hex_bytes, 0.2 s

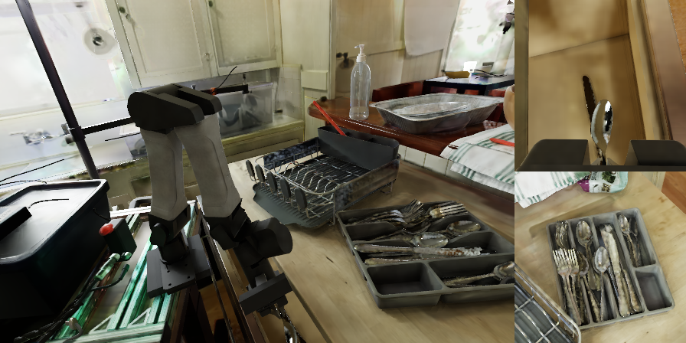R -6 535 375, 35 85 -40, -93 25 -27, 7. Camera 444, -5 43 90, 99 11 0

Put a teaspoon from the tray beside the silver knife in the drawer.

7C97F585B81A7F280CFFF
